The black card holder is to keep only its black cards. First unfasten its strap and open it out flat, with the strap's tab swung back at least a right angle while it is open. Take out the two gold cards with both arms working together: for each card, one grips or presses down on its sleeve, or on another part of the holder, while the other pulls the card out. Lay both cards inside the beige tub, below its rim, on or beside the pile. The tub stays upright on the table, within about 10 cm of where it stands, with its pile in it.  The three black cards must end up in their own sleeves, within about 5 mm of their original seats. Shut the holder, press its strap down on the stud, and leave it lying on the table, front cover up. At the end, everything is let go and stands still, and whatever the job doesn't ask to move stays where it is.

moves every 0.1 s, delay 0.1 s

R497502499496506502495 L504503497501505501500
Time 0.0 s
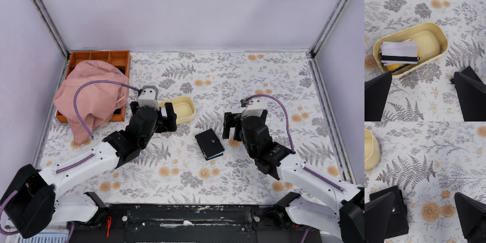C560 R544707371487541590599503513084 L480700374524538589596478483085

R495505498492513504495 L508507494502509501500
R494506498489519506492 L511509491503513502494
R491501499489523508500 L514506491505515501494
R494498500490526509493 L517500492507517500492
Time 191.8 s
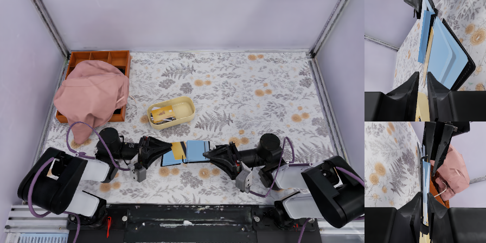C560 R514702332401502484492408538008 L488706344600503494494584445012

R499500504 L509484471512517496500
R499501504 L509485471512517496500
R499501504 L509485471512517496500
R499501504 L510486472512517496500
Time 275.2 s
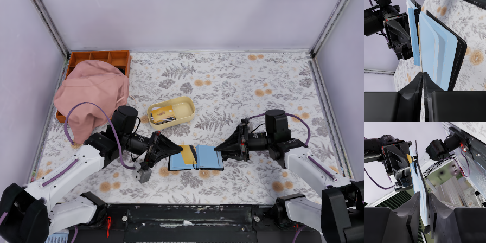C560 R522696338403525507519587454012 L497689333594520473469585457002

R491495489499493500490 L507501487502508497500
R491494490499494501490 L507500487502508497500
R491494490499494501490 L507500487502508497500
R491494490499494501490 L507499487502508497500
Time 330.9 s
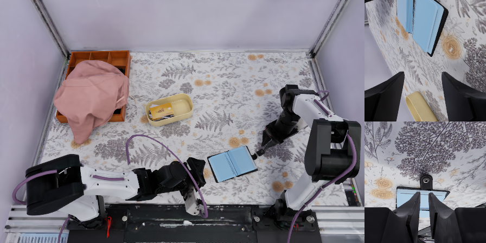C560 R574731356493599492553497415013 L514723333579554529455583468052

R500501498 L517504497510504494500
L515507495509504495500
L514507495509504495500
R500498501 L514505496509504495500
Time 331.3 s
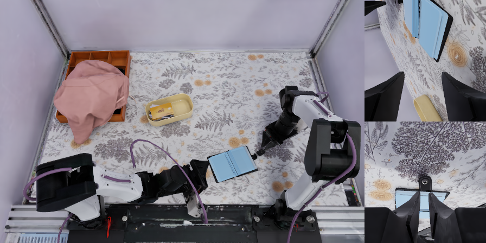C560 R574731356493599492552497415013 L517724332582549531456587477052

L511503497507503495500
L509501498505502496500
L507500498503502497500
L506502497502501498500
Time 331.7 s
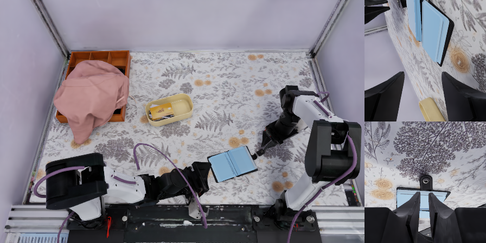C560 R574731356493599493552498415013 L519724332583546532458589482052

L505504497
L504504497
L504504498
L502502499
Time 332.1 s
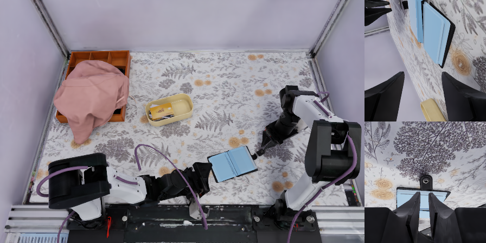C560 R574731356493599493552498415013 L520725331584545532458589484052

hold
hold
hold
hold
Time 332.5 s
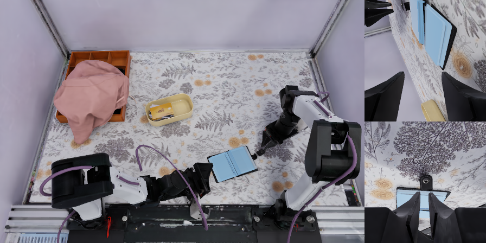C560 R574731356493599493552498415013 L520725331584543532460590484052

hold
hold
R500502498500504500500 L502506501500501500500
R499504497500509500500 L504511503
R499505497500513500500 L506514505
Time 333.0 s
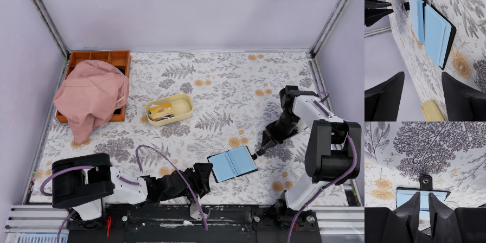C560 R574731355493599493551497414013 L520726331584544532459590484052

R499505499501516499500 L508513506500502499500
R500502502502512499500 L508503505500502498500
R501501503502509499500 L507496505500502496500
R502505504502505500500 L507490504500502496500
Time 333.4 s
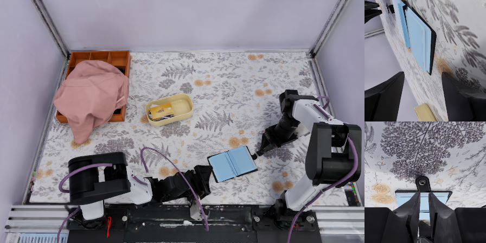C560 R573733354492599493542497409013 L520732332583547531456588485052

R502510503502503500500 L507490503500502496500
R502510502 L506492502499501497500
R502511502 L506493502499501497500
R502511504 L506493502500501497500
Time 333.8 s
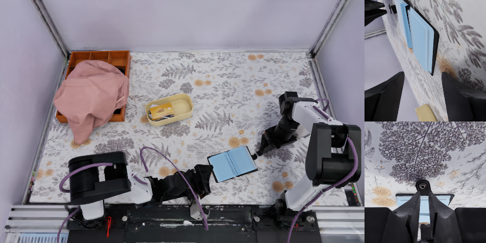C560 R573735354492600494540498408013 L521732332584546531457589485052

R502512503 L506493502
R502513502 L506493501
R502514501 L505494501
R502516500 L503496501
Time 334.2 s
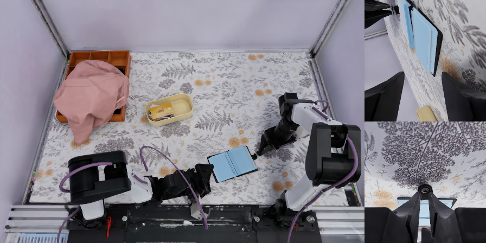C560 R573736354492600496540500408013 L521731332584544530458590485052

R501514500 L501498500
R501511500
R502509500
R502508499497502500500
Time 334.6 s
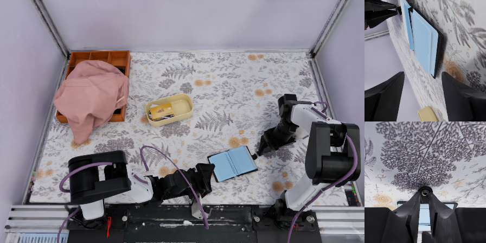C560 R573738354492600496540500408013 L522730332585544530459590485052

R502508498497502500500
R501507498497502500500
R501505499
R501505498
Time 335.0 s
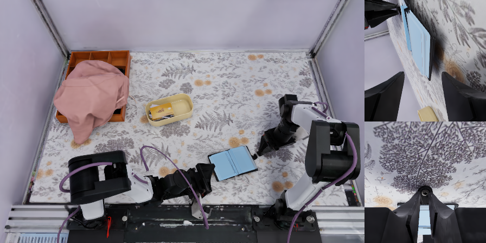C560 R573739354491599496539499408013 L522730332585543530459590485052

R501505498
R501505498
R501505498
R501505498
R501505498
R501505498
R501505498
R501505498
R501505498 L505503503499500502500
R501505498 L510506505498500504500
R501505498 L517507508498500504500
R501505498 L519510510498500505500
R501505498 L518516510498500506500
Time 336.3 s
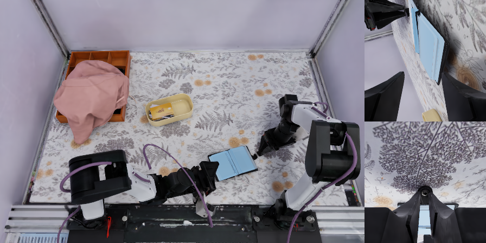C560 R573739354491599496539499408013 L527727334586541530461591486052

R501505498 L517519508498500507500
R500505498 L512507505498500505500
R500505498 L509494503498501503500
R501506499 L514479505499501499500
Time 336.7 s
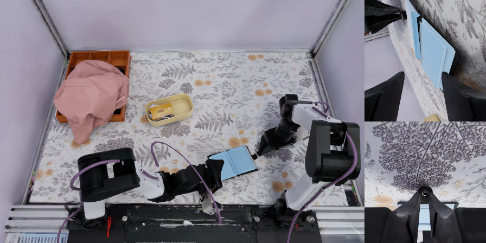C560 R573738354490599495538499408013 L530730336583546531457589484052

R501507499 L520467506500501497500
R501507499 L529461510500501496500
R501506499 L538456513501501494500
R500506499 L547456515501502492500
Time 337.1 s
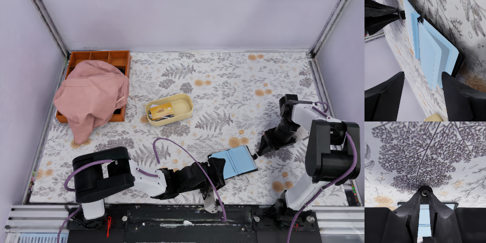C560 R573739354490599495538499407013 L534726337582548531455588484052

R501505498 L540476514500501497500
R501505498 L533504513498501504500
R501505498 L532523513497501508500
R503496500 L525535511497501509500
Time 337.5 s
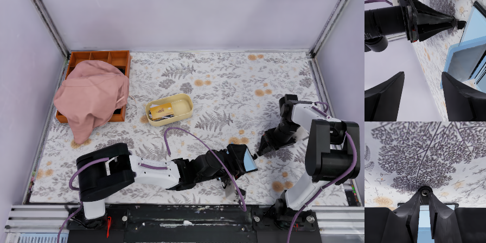C560 R573739354490599495538499407013 L549711342587537532466593487052

R505487502 L518536508497501508500
R508479503 L505536503497501507480
R510471507 L496535501497501506480
R516473509 L492530499498501505467
